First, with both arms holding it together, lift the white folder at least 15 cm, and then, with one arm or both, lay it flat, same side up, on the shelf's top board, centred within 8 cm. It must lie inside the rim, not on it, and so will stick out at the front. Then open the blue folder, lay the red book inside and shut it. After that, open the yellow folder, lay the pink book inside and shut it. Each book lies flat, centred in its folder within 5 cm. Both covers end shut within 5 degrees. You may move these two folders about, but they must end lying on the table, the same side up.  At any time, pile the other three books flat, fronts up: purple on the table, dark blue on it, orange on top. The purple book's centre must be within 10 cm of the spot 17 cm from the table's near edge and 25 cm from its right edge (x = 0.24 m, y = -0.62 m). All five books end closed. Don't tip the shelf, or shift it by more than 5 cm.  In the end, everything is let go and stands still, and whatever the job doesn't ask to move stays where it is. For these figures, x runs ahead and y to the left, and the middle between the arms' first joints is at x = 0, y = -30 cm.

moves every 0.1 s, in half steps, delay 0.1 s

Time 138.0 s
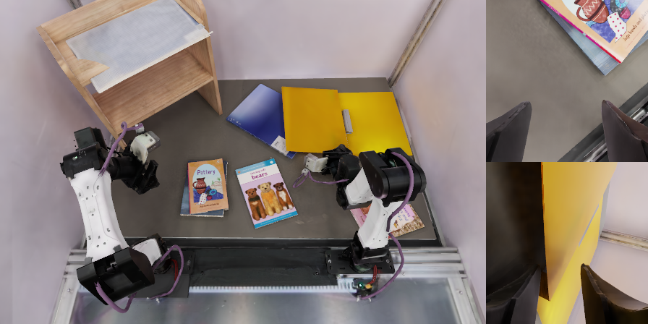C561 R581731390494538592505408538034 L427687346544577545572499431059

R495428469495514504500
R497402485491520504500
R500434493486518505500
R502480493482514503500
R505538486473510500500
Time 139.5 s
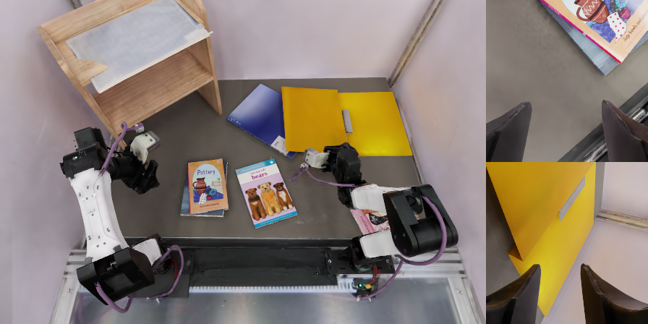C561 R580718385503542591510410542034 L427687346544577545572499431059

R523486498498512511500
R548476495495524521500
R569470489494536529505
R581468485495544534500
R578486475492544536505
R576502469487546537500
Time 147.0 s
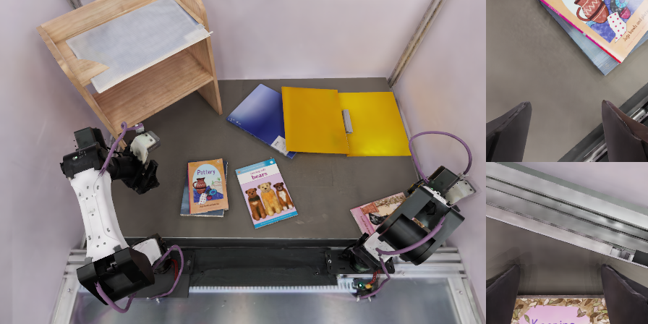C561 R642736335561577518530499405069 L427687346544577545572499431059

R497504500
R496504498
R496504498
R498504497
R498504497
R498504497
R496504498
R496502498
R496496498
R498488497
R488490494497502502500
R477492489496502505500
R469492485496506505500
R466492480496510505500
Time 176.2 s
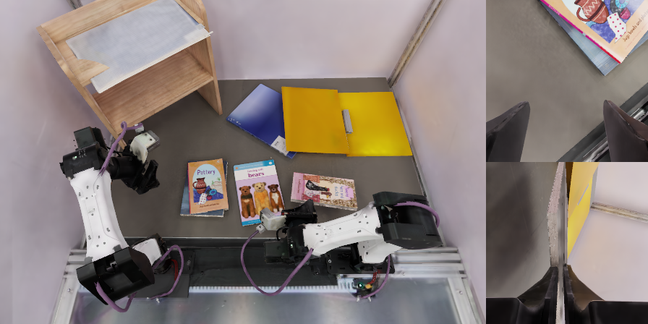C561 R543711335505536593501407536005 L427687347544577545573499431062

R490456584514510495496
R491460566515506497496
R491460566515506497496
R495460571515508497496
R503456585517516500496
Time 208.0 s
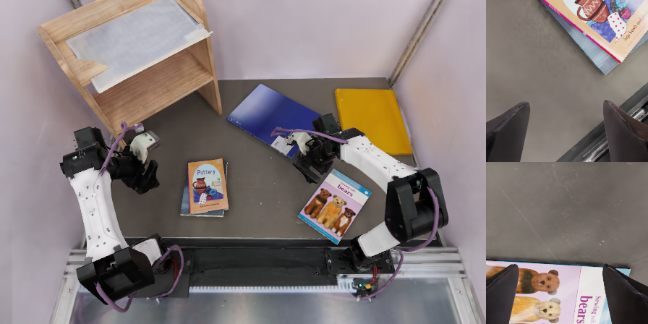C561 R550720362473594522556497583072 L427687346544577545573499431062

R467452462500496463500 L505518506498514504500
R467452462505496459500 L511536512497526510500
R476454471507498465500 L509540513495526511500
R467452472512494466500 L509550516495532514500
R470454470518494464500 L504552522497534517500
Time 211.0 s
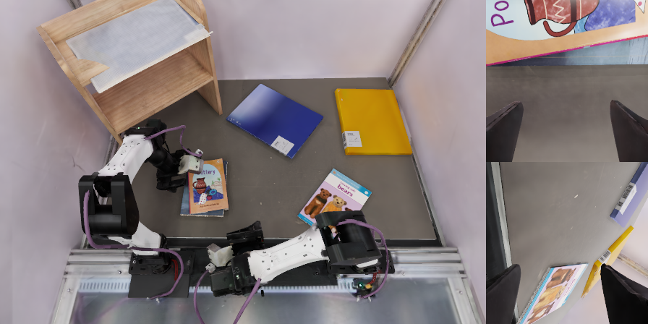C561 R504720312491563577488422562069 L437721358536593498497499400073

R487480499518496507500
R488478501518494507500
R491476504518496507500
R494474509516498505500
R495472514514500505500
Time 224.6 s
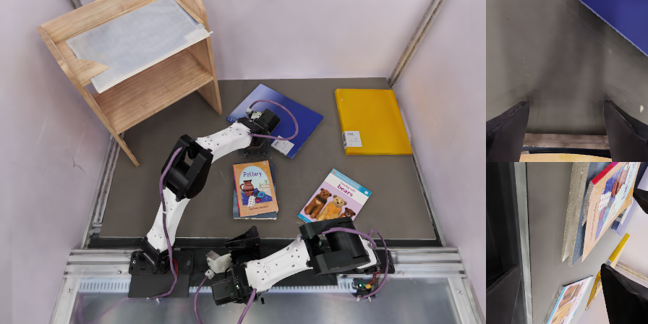C561 R500728312486556582491417555069 L501735391496590544600504500063

R509530513502498493500 L495498506
R512530516502498493500 L492498503
R511528519502498493500 L491498501
R512526516502496493500 L490498500
R510520510502496493500 L490498500
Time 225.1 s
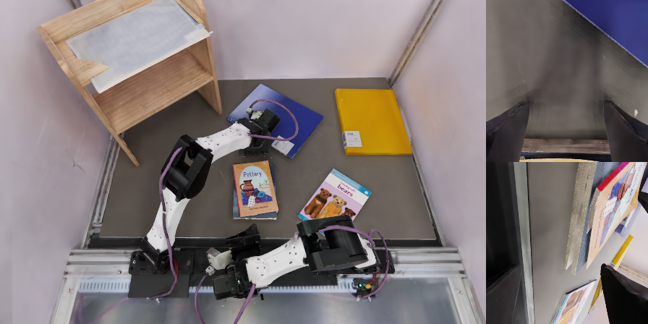C561 R500731314486556582492417556069 L502735392498589546600502500063

R509518506502496493500 L492498499
R508512504502498493500 L493498498
R510512503502498493500 L493498498
R511512502502498493500 L493498498
R511512502502498493500 L493498498
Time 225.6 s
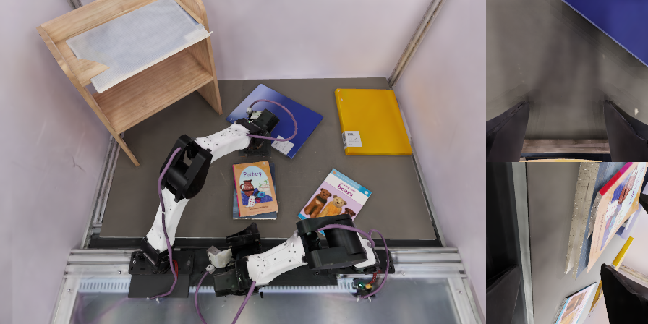C561 R500732315486556581492417556069 L502735392500589546600501499063

R511512502502498493500 L494498499
R510510503504500495500 L494498499
R507510502 L494498499
R506508501 L496498501
R506508498
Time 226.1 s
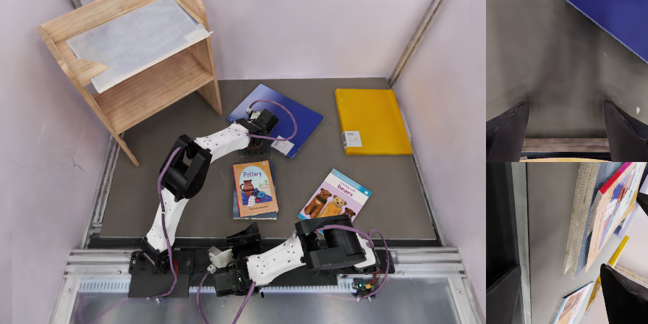C561 R501732316486554583490416554068 L502735392499589545600501498063

R505508496
R505508496
R505508496
R504508495
R504508495
R505508496
R505506496
R503506498
R503506498
R503504498
R503504498
R503504498
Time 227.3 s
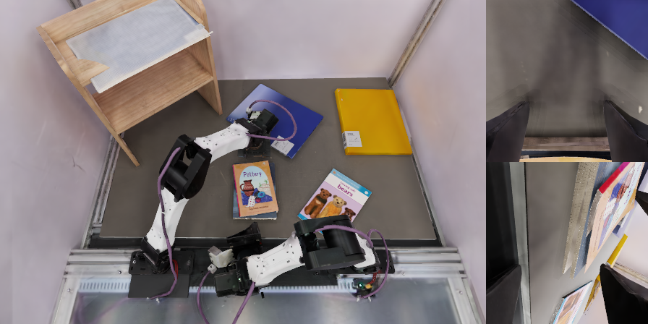C561 R501732316487554583490416553067 L501735391499589545600502498063

R503504498
R503504498
R503504498
R503504498 L502498503
R502504499 L504498502
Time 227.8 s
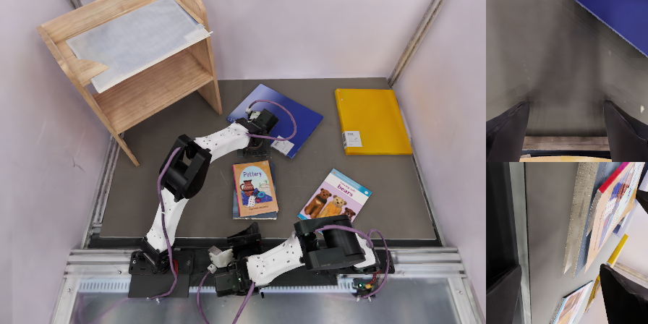C561 R501732316487554583491416553067 L501735391498589545600503499063

R503504498 L504498502
R502504499 L504498502
R502504499 L504490502
R503504498 L504482502
R503504498 L505486489
R502504499 L503490478
R503504498 L502496466
R502504499 L500502456
R502504499 L505508452
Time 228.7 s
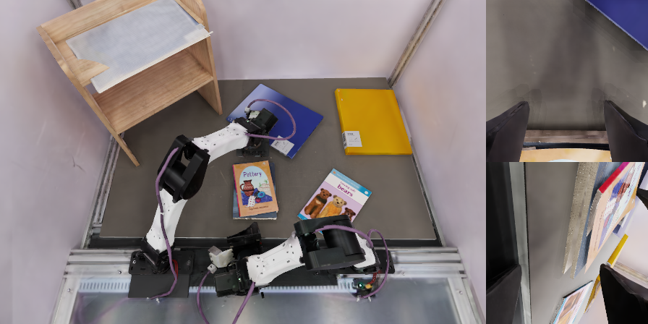C561 R501732316487554583491416553067 L500734390497589545600503499063

R502504499 L511514450
R502504499 L515514452
R503504498 L515514452
R503504498 L512518442
R502504499 L511524427
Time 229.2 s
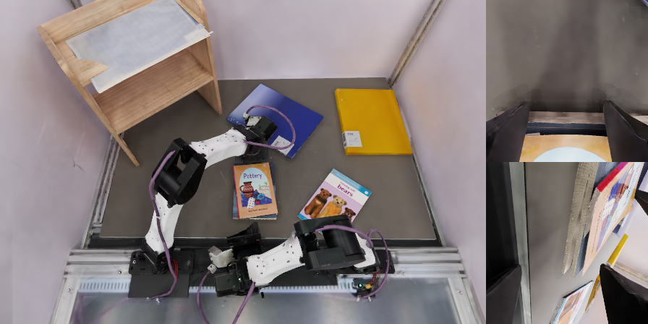C561 R501732316487554583491416553067 L499734385497588548600503501063

R502504499 L509526411493502498500
R502504499 L511530403492502499500
R503504498 L507532398488502501500
R503504498 L504534398487502499500
R502504499 L500536408486502501500
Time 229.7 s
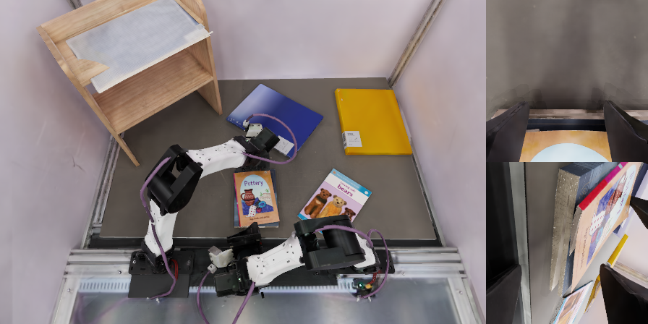C561 R501732316487554583491416553067 L500733375498585552600501502063

R502504499 L498536420484504502500
R502504499 L500536428482504503500
R502504499 L499538431482504503500
R502504499 L498538427482506503500
R503504498 L498538422482506503500
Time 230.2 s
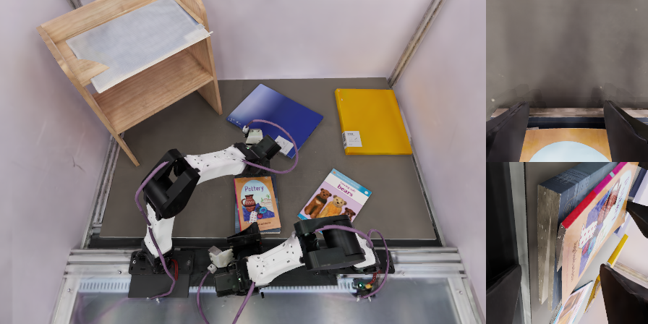C561 R501732316487554583491416553067 L500732371498585553600500504063

R502490496507498500493 L497538421481506504500
R504476495517498500493 L498538422481506504500
R502460493527498503490 L496540424481506504500
R501444494535498504495 L494540420479506505500
R496444498535498507491 L494542420479506505500
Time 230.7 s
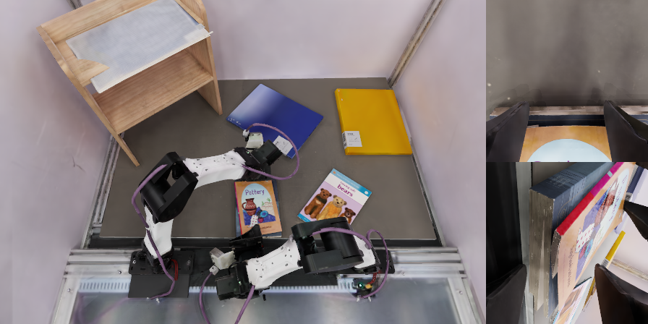C561 R504733315488550586488413549055 L500732367498584554600500504063

R486442505537498513494 L494542420479508505500
R480442510536498516489 L491542427479508505500
R477436517541496515493 L492544429478508507500
R477432519544494513489 L494544430478508507500
R477426522547492513494 L492544431478508507500
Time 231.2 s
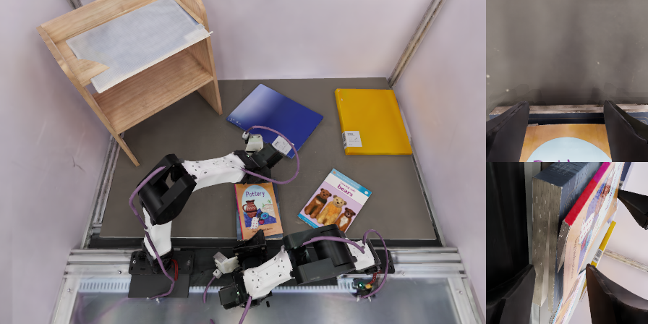C561 R506733313490543590491410542042 L501731366499583555600499504063

R475428523543492511495 L494544430478508507500
R472424523539490509500 L494544430476510508500
R469426522535490507487 L493544433476510508500
R468426521532488506487 L493544436475510506500
R467424522531488505490 L492544439473510507500
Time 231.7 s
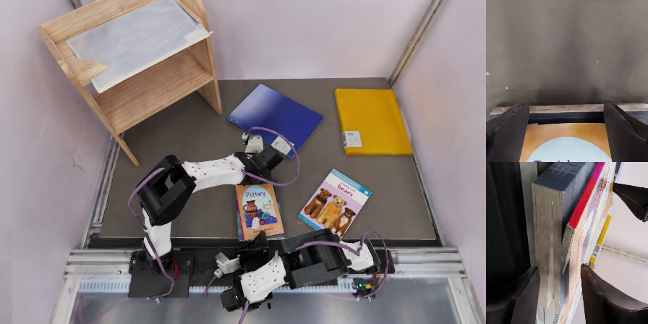C561 R507734313490537592494407537031 L501731366498582557600498506063

R467418522531486505500 L492544439473512507500
R465420520531486505500 L492544439473512507500
R467424519529486506500 L492544439473512507500
R467428519529488509485 L494522458473512507500
R467432519530488510485 L493498478473510507500
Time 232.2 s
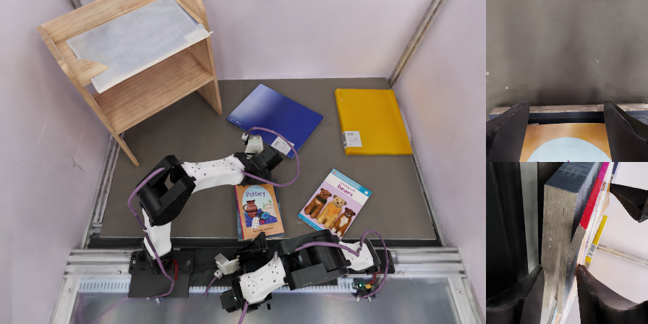C561 R507733313491537593491407536027 L501731366498582557600498506063

R470438520528488512474 L494476495473510507500
R474446519527488510474 L496458515475510506500
R484446519522492506476 L470454530486514505500
R488448511515492507477 L448448548502514503500
R494450509511494505477 L425446553511516502500
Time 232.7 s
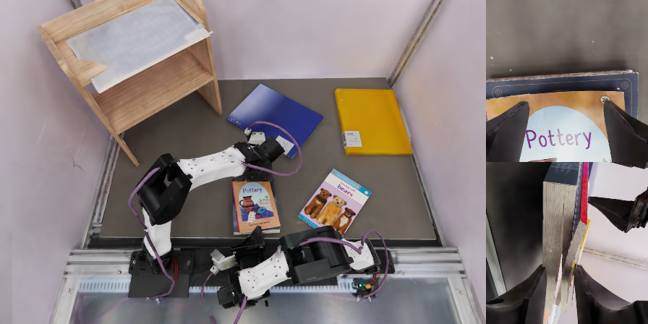C561 R503724317487527595493404527023 L499726364499589545600502499063

R495450506507494502490 L419434552517520500500
R498452507507496502490 L422428552522522496500
R499454508507496500490 L426434554524524495500
R499466506507496500490 L423448551516526498500
R497474502507496502490 L422458549507526500500
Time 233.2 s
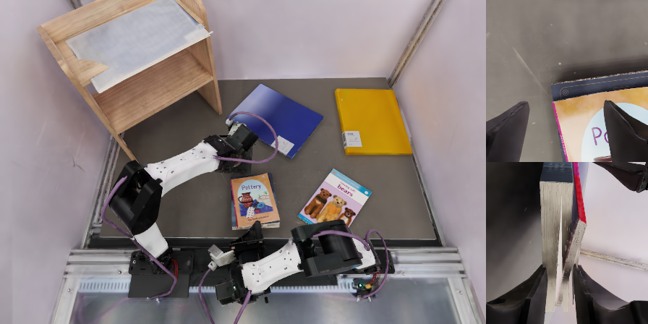C561 R503717318487527595494404527022 L483717367502588548600503491063

R497484500507496502490 L420464546501526502500
R496488498507496502490 L414470531496528505500
R496490498506496505490 L409472515494530505500
R496490498506496505490 L408470506495532504500
R496490498506496505490 L409470497496532501500
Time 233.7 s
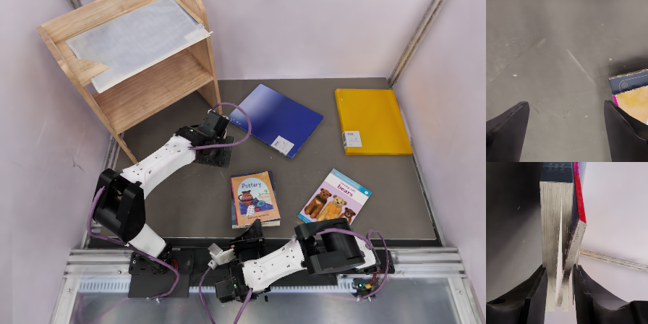C561 R503716319487527595492404527022 L465712371507590542598503478063

R496492498506496505490 L410470492497534500500
R496492498506496505490 L413470489496534498500
R495494496506496505490 L414470484499536496500
R493494498505498504490 L417468479501536494500
R493494498 L421466473504538492500
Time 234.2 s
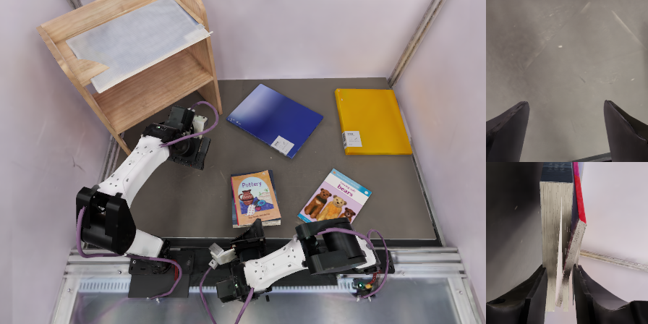C561 R503715319486526596493403525022 L450707367513593536594500466063

R495498496 L426460467507540490500
R496500498 L431460464511540487500
L435460458512540486500
L444456454519542486500
L455456456522540486500
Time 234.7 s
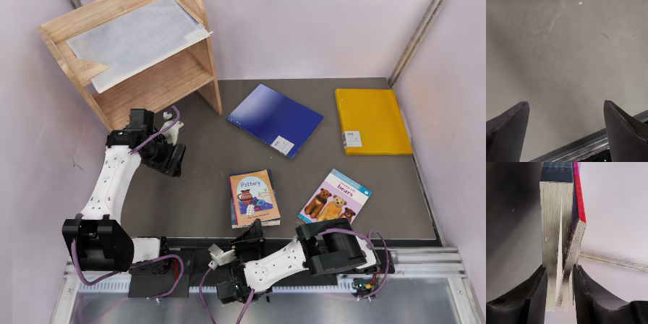C561 R503714319485524596494403524022 L435700358525591534588494452063

L469456461525538487500
L480466473522532489500
L488470484520528490500
R502504499 L491470491521524492500
R502504499 L492468496524520492500
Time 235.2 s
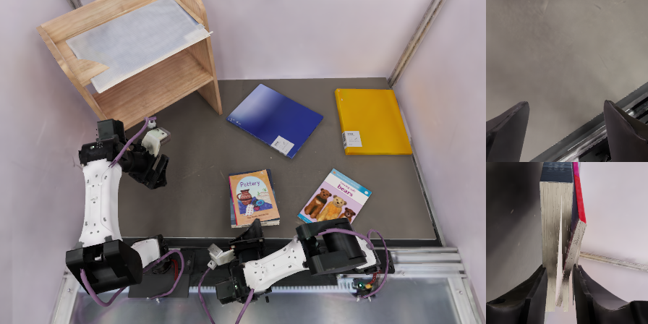C561 R503714319485524596495403524022 L429694349536586536579492439063

R500506500 L491466501525516494500
R500506500 L492466506524514495500
R500506500 L491470509522512496500
R500504500 L490470510522510496500
L488466511523510498500
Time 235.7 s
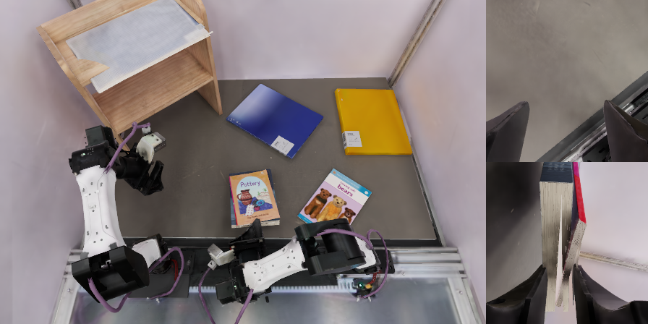C561 R503714319485524596494403523022 L428692345542582539575493434063

L489466513522508499500
L493470518519508499500
L494472522517506500500
L491476524517504500500
L489476525517502500500
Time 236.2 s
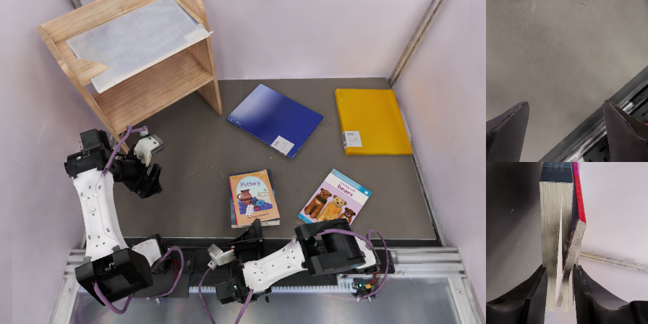C561 R503714319485524596494403523022 L428690343544581539573494432063

L489476525517502500500
L489476525516502501500
L491480524514502502500
L494488519511502502500
L495496514506500501500
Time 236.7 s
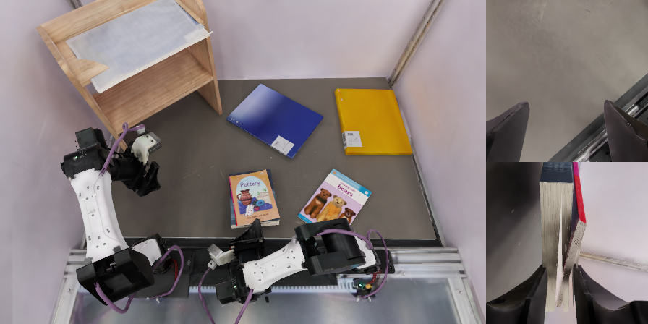C561 R502714319485524596494403524022 L428687345545578544572498431063

L494500509
L496502505
L498500504
hold
hold
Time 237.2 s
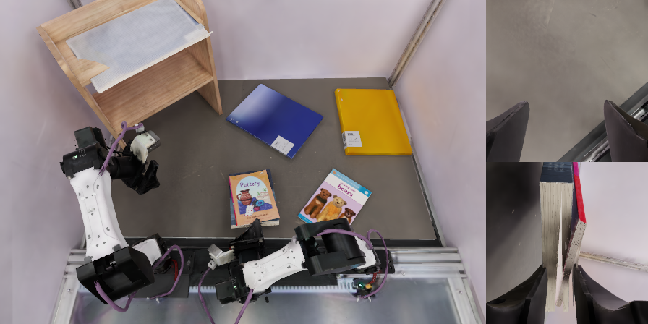C561 R502714319485524596494403524022 L427687347544577545572499431063

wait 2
R531498509497506500490
R559494519493514500490
R568492522492516499490
R589486527490522500490
R597482528487528502490
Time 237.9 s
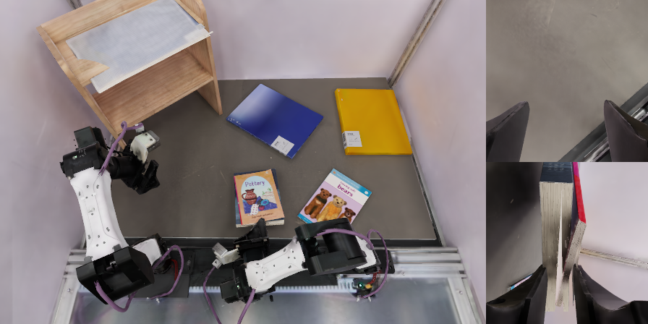C561 R507715320487524596493403523022 L427687347544577545572499431063

R593486526488528501490
R604490523487530499490
R610494519489532498490
R602496514489530498490
R608496512489534498490
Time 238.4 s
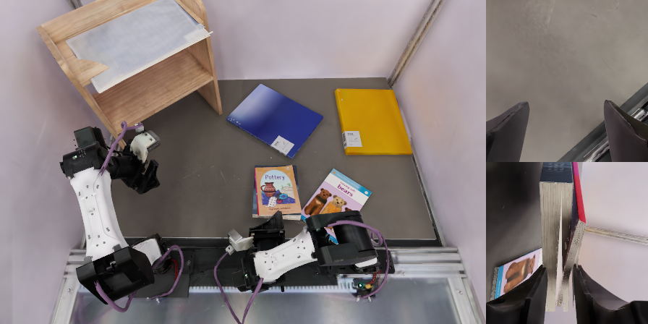C561 R521713324499526597499403526022 L427687347544577545572499431063

R614496511490536497490
R609496510489534495490
R616496507491536494490
R621496503492540493490
R614496501494538492490
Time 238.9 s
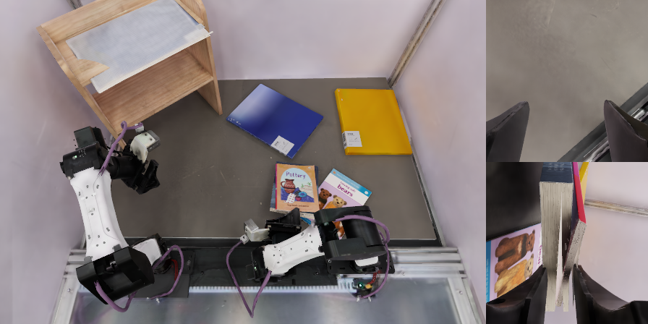C561 R534713327511528596505404527022 L427687347544577545573499431063

R621498496496540491490
R621498493496542491490
R618498493497540490490
R612498490497540490490
R602498487499538488490
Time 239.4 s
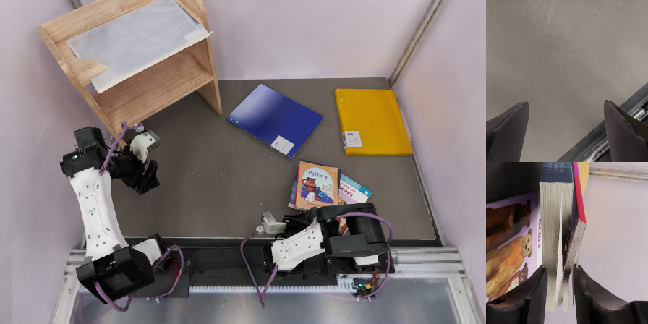C561 R548715328523526594510404525022 L427687347544578545573499431063

R594496486498536487490
R578492485497530485490
R567494483494526482490
R558498485493522480490
R555504484493520480490
